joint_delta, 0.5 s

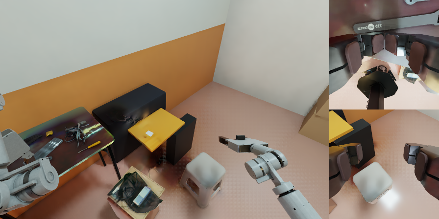R joints 111 -87 70 82 -9 -54 -159, 734 -429 -26, 76 -1 -65, 0 -100 1, 101. L joints -127 -87 64 -93 16 127 -31, 437 660 24, 0 0 -100, 88 -48 0, 12. Torso joints 290. Base. Camera 57 1 779, 77 0 -64, 0 -100 0

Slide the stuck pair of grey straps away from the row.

L492522541537450494591503
